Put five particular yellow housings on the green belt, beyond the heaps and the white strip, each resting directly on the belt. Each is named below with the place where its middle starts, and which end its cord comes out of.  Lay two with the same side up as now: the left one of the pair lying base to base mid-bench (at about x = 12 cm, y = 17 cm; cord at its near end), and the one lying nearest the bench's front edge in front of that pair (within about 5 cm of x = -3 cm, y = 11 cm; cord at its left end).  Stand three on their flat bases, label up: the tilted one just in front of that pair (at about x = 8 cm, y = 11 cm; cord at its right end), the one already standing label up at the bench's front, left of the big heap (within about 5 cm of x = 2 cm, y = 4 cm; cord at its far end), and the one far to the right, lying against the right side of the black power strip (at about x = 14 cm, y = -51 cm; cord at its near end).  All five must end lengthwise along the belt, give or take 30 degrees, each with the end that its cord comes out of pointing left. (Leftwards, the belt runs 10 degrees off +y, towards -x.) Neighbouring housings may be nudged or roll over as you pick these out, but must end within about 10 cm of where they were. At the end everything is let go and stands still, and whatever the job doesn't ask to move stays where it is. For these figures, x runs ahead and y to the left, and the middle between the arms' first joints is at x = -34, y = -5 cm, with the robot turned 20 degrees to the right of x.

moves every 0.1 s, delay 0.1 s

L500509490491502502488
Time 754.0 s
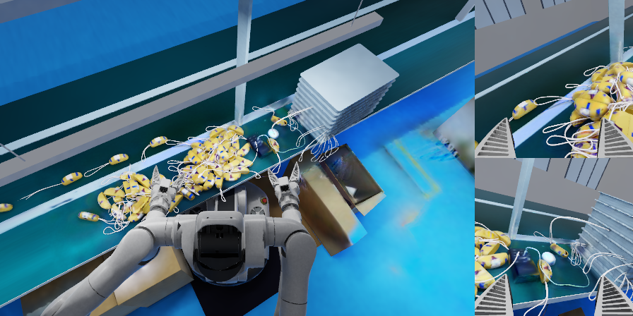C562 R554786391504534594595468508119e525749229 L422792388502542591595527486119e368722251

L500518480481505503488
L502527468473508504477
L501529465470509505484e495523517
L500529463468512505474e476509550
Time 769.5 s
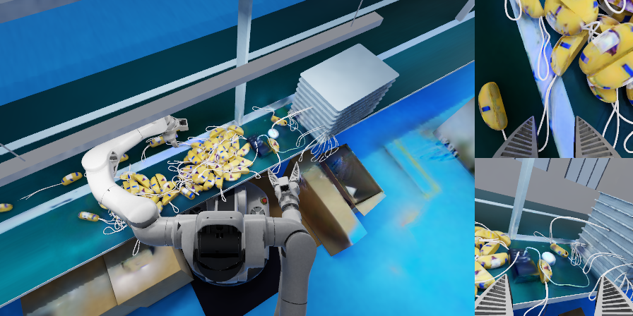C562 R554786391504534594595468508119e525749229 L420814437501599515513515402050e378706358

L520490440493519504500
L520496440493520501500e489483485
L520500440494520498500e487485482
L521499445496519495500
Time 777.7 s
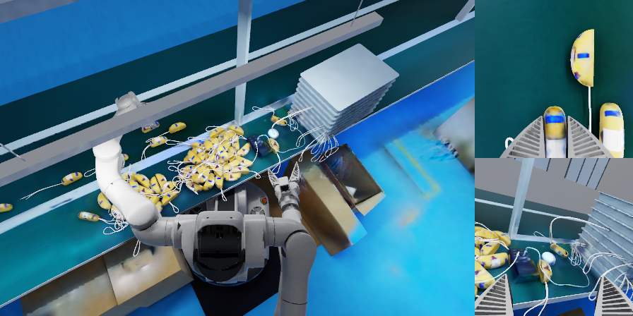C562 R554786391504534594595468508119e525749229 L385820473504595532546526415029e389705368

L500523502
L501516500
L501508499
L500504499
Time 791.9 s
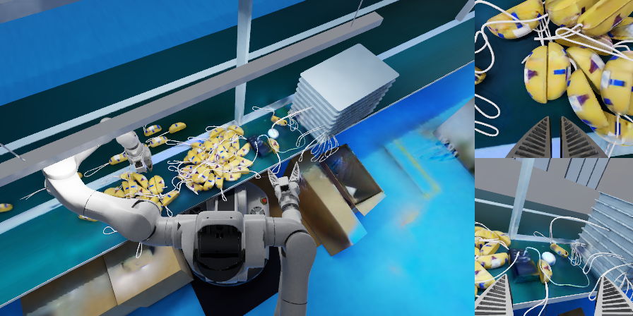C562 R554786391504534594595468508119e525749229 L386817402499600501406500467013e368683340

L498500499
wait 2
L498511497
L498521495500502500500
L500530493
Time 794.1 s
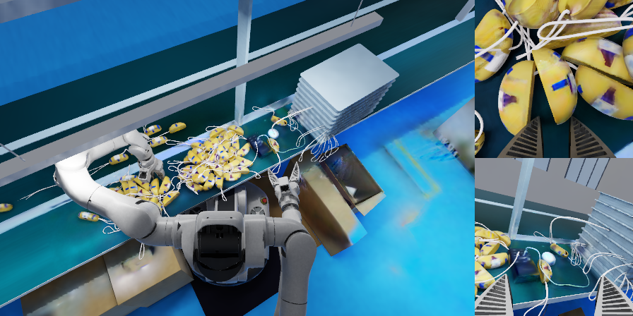C562 R554786391504534594595468508119e525749229 L398832398499600503402499519037e372686348

L499501496499500499510
L493501494499495500511
L492500491499494500506
L494500486500496499500
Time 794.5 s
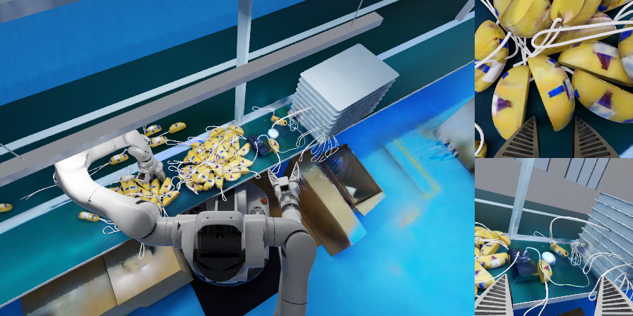C562 R554786391504534594595468508119e525749229 L397833396499600502402499520049e372686347

L497499481
L498499484
L499499487
L499499492499500500494
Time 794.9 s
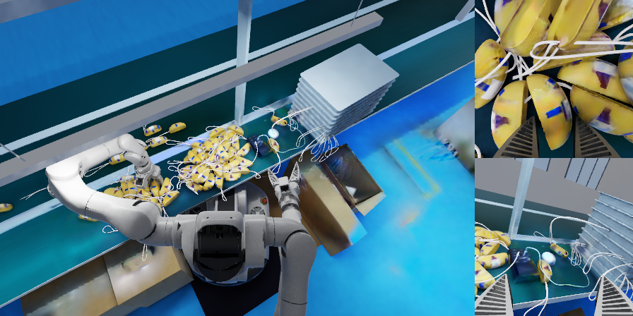C562 R554786391504534594595468508119e525749229 L395833390500600502402500518050e367688341

L499499496499500500494
L500500498499500500488
L501500499500500500488
L501500498500500500488
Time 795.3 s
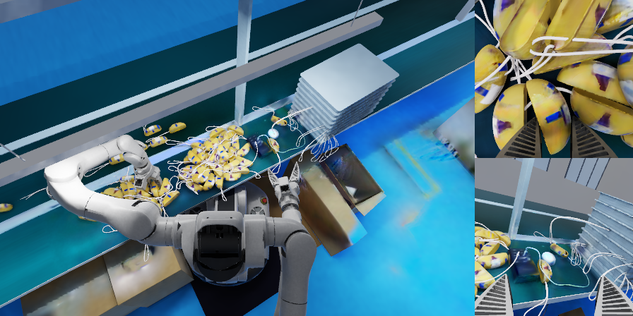C562 R554786391504534594595468508119e525749229 L394832389500600502402499518042e366688339

L501500498500499500488
L501500500500499500494
L501500500500500499494
L500500500500500500494
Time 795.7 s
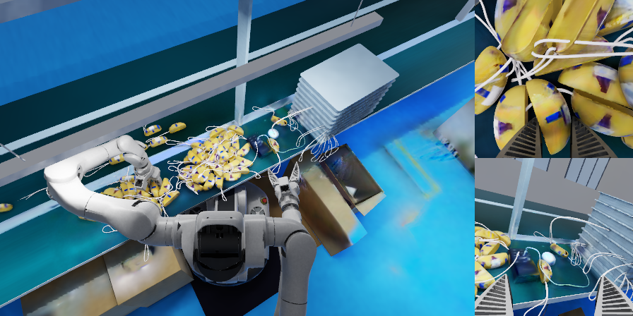C562 R554786391504534594595468508119e525749229 L395832388500600502402499517041e366688339

L499500500500500500504
hold
hold
hold
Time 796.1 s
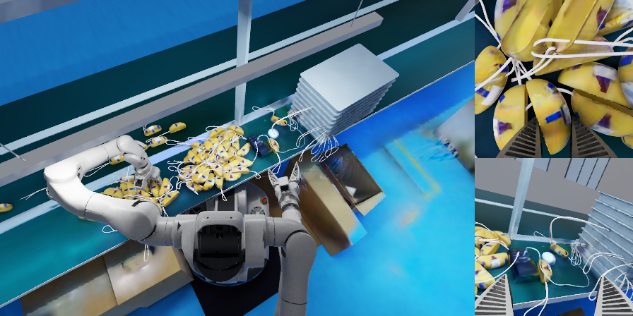C562 R554786391504534594595468508119e526750229 L395833388500600502402500517041e366688339

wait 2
R501503506498499501500 L500488501
R502506513497498501500 L501477502
R502506521497498502490 L501467504
R502507524496498503490 L499463506
R502509526495497503489 L488464510501505501500
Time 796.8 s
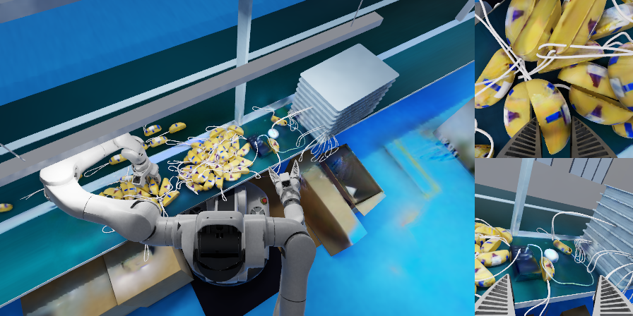C562 R554789396501539592595471512111e529760237 L395823389500600501402500517041e365685336

R503509527495497503494 L478467513502509501500
R503509528496497503490 L462474518504515501500
R502508528496497503494 L451481520504518502500e494497482
R502509528495497503491 L440487518503521502500e495496482
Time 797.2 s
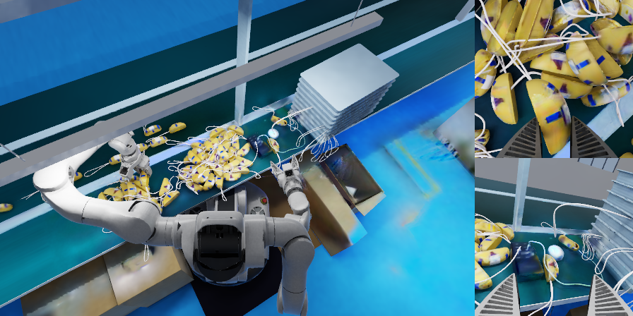C562 R556794405495546589595476518098e538776254 L384812395499600506406497533041e364682331

R503508528495497503494 L432484526505525503500
R503508528495497502490 L422485531506530504500e499489483
R503509528495497502493 L413485536507535505500e498494483
R503509528496497503490 L405488537507539507500e496505486
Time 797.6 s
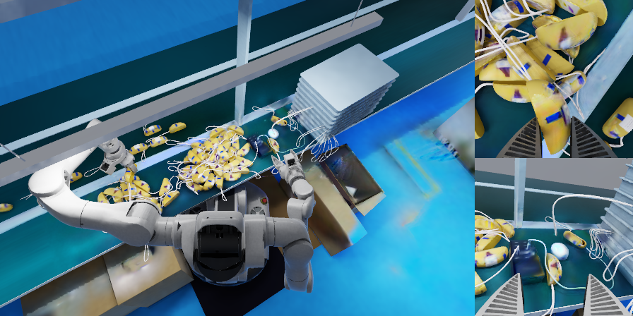C562 R557800417489554584595482524083e549785275 L363811405498599513416491554041e363682327

R504509527496497503494 L401494532505541509500e496511495
R504509526495497503491 L402506523502541510500e500513510
R505509527495497503494 L407515517501538511500
R505509527495497503490 L421527512500531510500e510520542
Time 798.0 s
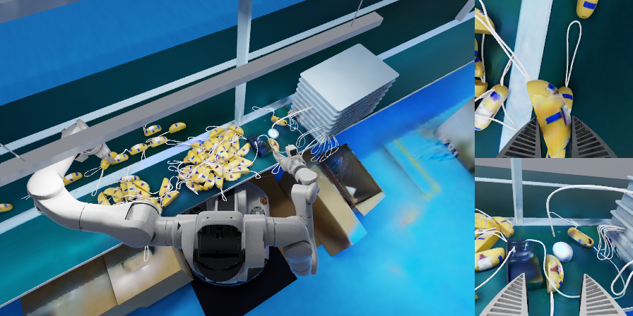C562 R558804425483558580595487529072e555787288 L337808418496597523442479579041e363684327

R505509527495497503493 L432534512499526508500e516531555
R503509527495496503491e509497538 L453544506498518506500e518541556
R503509527495496503494e507495537 L470552502498512504500e522552554
R504507526496497502492 L486548498497506502500
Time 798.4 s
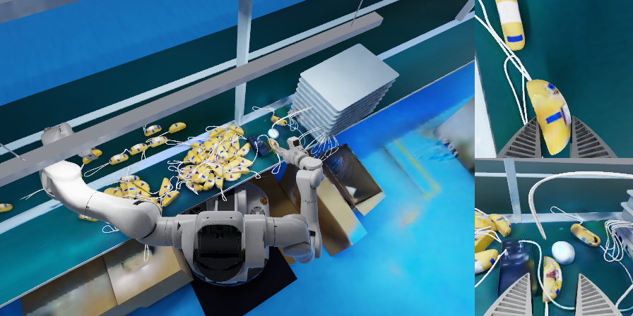C562 R559809435476563574594495534060e561786303 L315817425494596528468472590041e368694343

R504505523497498502495 L496538500497503501500
R502503517498498502495 L500526499
R500502513499498502500 L501518496
R499500508 L502509498
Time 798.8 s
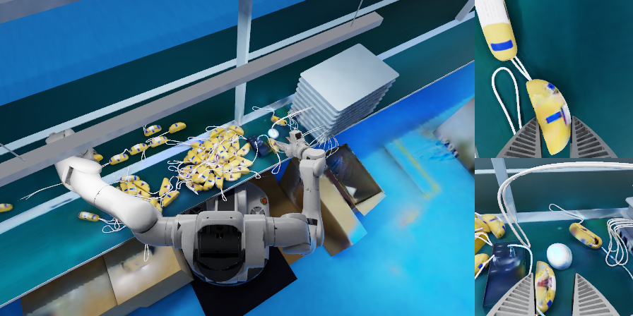C562 R561812442473566570593499537052e563784313 L312829426494596526471474592041e374708354

R498499503 L503505500
R497499501 L504502501
R497499501 L504501501e498496498
R497499501 L503500501
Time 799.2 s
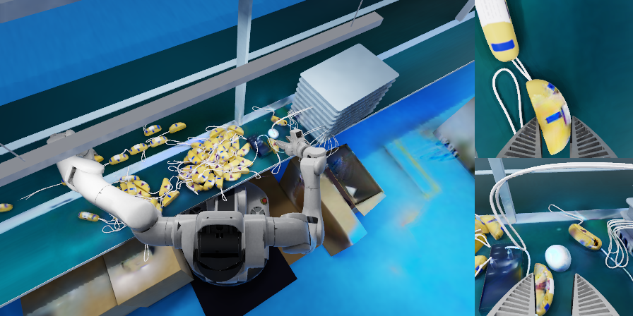C562 R561812444472566570593499537051e564784314 L313830426494597525472474592041e375711355

R497499501 L500502497
L500502499
L502500502
L502500502
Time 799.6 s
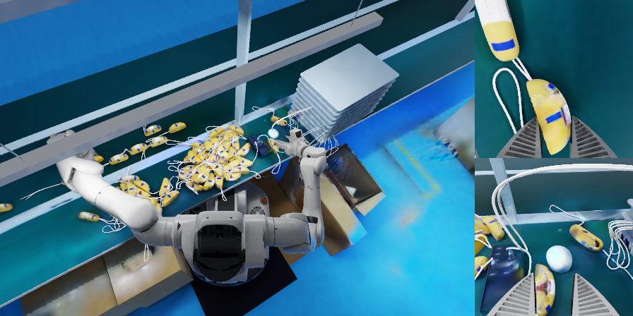C562 R561812444472566570593500538051e564784314 L313831425494597525472474592041e374711355

hold
hold
hold
hold
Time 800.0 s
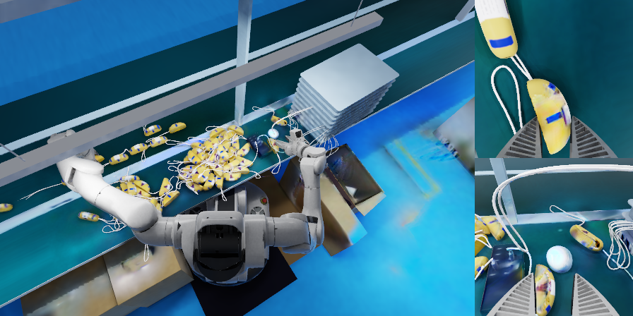C562 R561812444472566570593500538051e564784315 L313831426494597525472474592041e374711355

R497506505 L500500499500500500515e498496498
R494512511 L500500500500500500515e498496498
R492516516 L500500500500499500511
R492517518 L498501497
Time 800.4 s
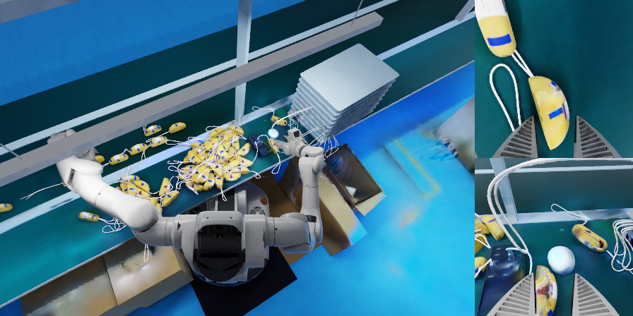C562 R558815447471566570592500538051e562784316 L313831426494597525472474592054e374710354

R494517515
R496516512 L500498503
R497513506 L501488502
R497510502 L501478499
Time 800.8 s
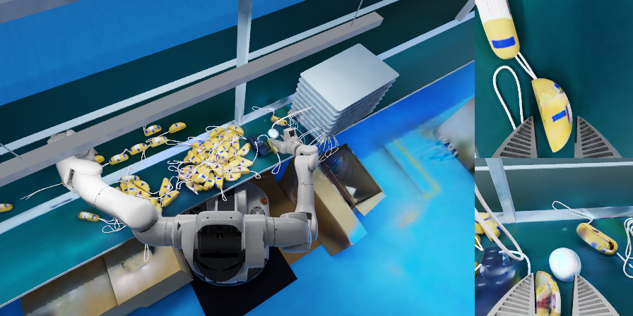C562 R555822452471565570592500538051e558784318 L313831425494597525472475593055e373708353

R497508499 L509468503502496498500
R497509496 L517466505502493497500
R501510495 L532468512502486494500e494462483
R504511495 L543472516501480492500e500467489
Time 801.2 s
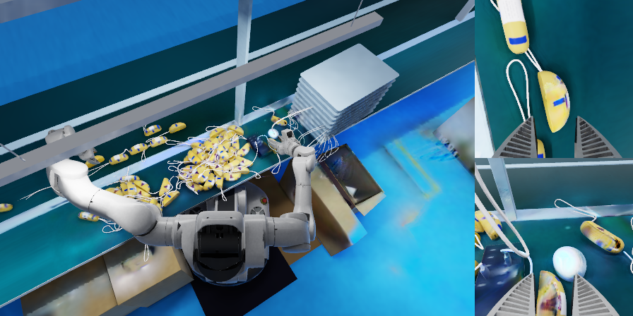C562 R553824452471565570592500538051e556785317 L317822424494597523464476590055e369696346

R508511494e494502495 L557473527501475491500
R511511493e495502495 L566483524500471489500
R509511492 L567488520499470490500
R511511492 L566490518497469490500
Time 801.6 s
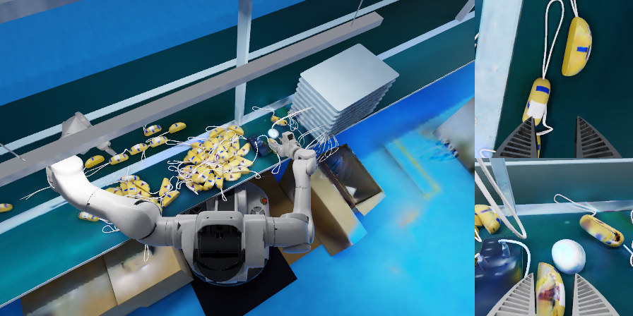C562 R555827450471565570592500538051e554786315 L340813433500597524430483569055e371687346

R509510492 L566492515496469490500
R507509493 L563496513495470491500
R503506495499501499494 L562497512494470492500
R499504496499501499494 L562498511493470492500
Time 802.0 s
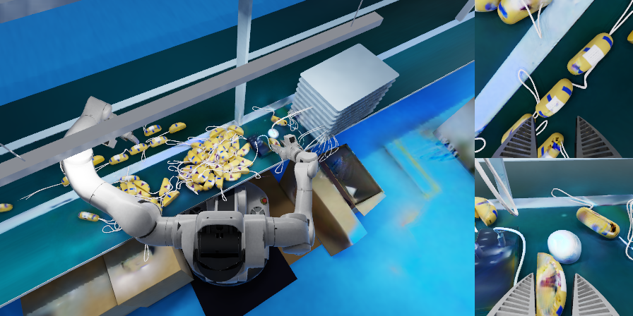C562 R557830448472565570592499538048e555786313 L370807443506597522403500525055e379684355

R500502497 L562496508492470491500
R502503497 L563493507492469490500
R503503498499501500494 L568486506492467489500
R503503498499501500494 L575478505491464487500e512496507
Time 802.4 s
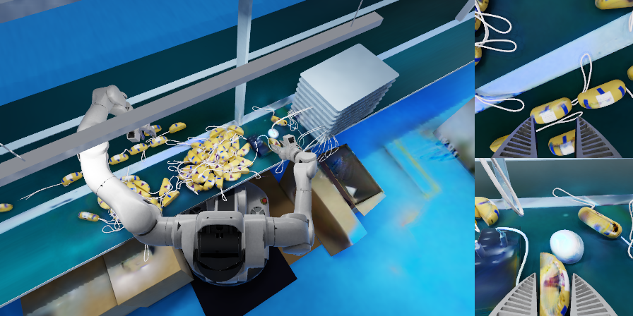C562 R556830448472565570592499538044e554786312 L388806446509598517401511493055e386686362

R503503498499501500488 L581470502490460485500e504489499
R503503498499501500488 L587462497488456482500
R503503498499501500488 L590458489484454480500e494480488
R503502498500500500494 L589457483481453480500e493479486
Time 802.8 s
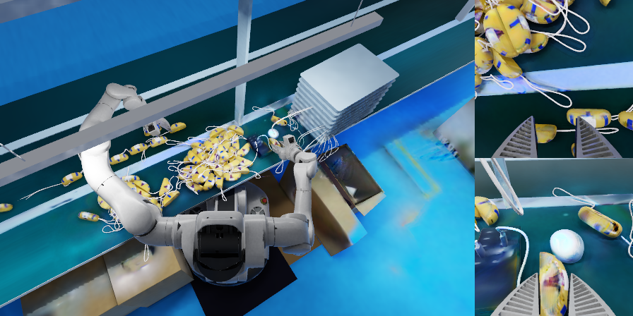C562 R556830447472566570592499538039e554786312 L410799449518597517412524460055e388684363

R503502498500500500494 L585459479479456481496e496479488
R502502499499500499494 L577463481481461484500
R501502499499501500504 L562470490486470488500
R501502499 L549475495489477491500
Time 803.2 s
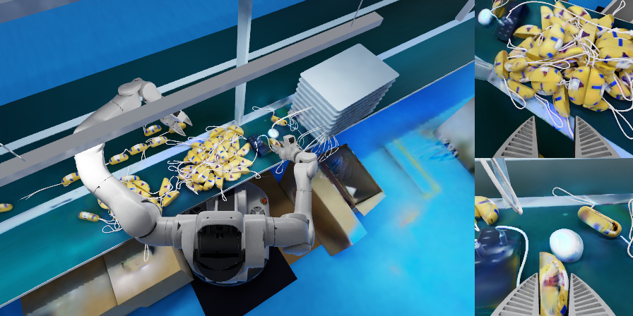C562 R557830447472566570592499538039e554786312 L440786442535593508454525415051e387677360

R501502499 L536482497492484494500
R501502499 L527487499494489496500
R501502499 L515492501497494497500
R501502499 L506496501
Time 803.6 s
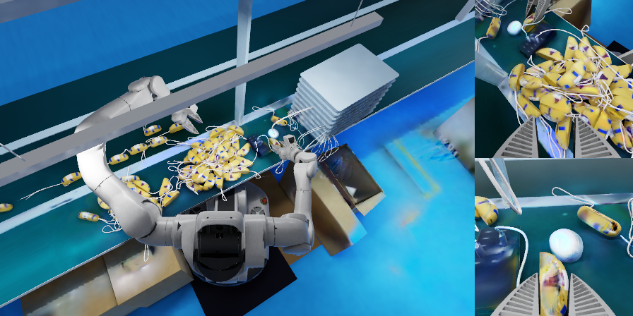C562 R557830447472566570593499538039e554786312 L453779440541591505475517405051e390674360

R501502499 L502498501
R501502499 L502498501
R501502499 L502498501
R501502499 L502498501
R501502499 L502499501
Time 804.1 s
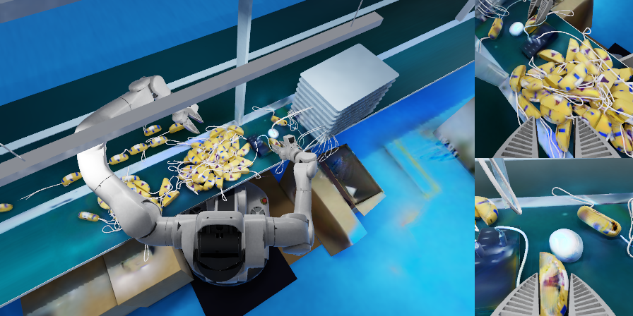C562 R557830447472566570593499538039e554786312 L454779440541591506476517404051e390673360

R501502499
R501502499
R501502499
R501502499
R501502499
R501502499
R502495501500500499500
R502489504
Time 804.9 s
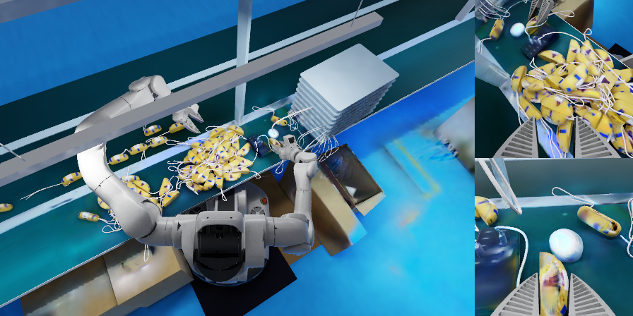C562 R557830447472566570593500537039e555786313 L454779441542591506476517404051e390673360

R502476507503498499500
R501466509506497499500
R495458506510495497500
R487453504513492495500
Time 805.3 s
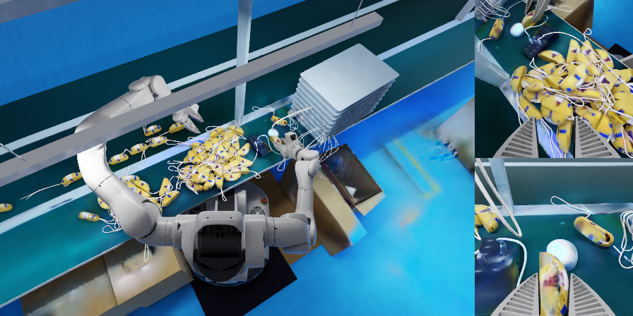C562 R558822449472564572592496539039e556786313 L454779441542591506476517404051e390673360

R474455497517489492500
R465457493519488490500
R453462488521486486500
R446466486523485483500
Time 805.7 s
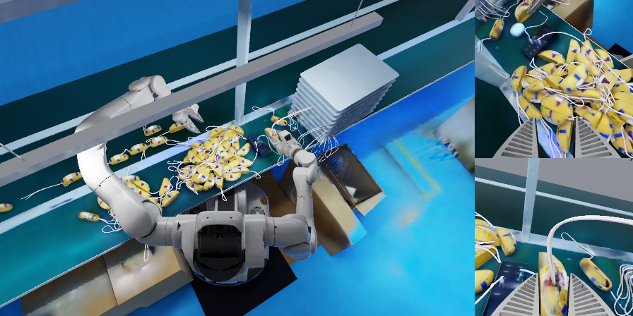C562 R547804448468549581584474549039e556787303 L454779441542591506476517404051e390673360

R442473485523483480500
R442479486523483478500
R441486489524482475500
R440491491525481472500
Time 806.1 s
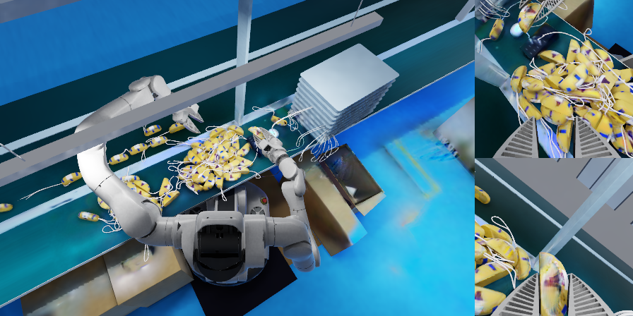C562 R525794445462532587559436550039e558787289 L454779441542591506476517404051e390673360

R441495492525482471500
R441496493526483471500
R441494494528485471500
R442493495529486471500
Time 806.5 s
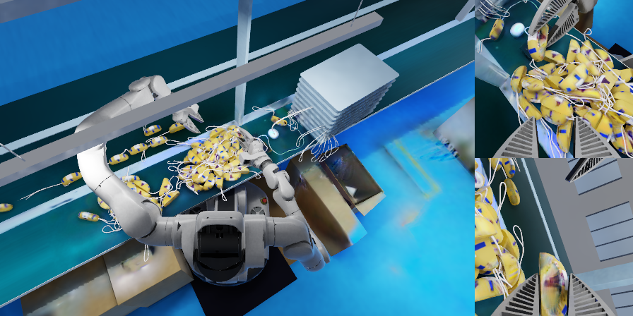C562 R501792442453519586514405529038e565785287 L454779441542591506476517404051e390673360

R444492496526489473500
R446493497524491475500
R453492499520494480500
R460493501515497484500
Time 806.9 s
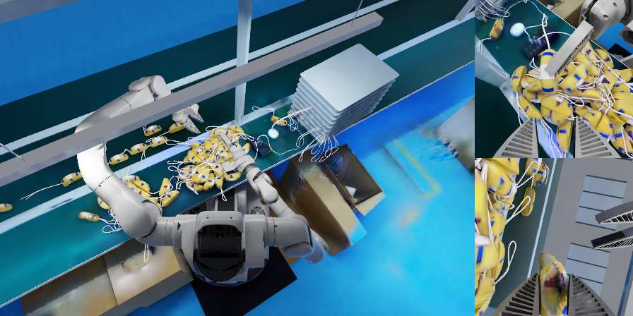C562 R478792440445510583474404494038e565785292 L454779441542591506476517404051e390673360

R471493502510499489500
R479495502506499492500
R490496502503499496500
R496497502
